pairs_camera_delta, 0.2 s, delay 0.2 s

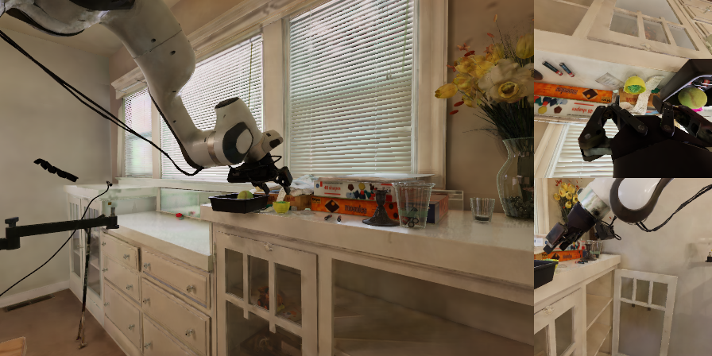R 36 47 864, 41 70 58, -85 5 53, 76. Camera 152, -1 -100 -4

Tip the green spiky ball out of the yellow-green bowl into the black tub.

position x=-16 y=-2 z=-9 rotation rx=+3.9 ry=+4.0 rz=+1.4 grip=-1
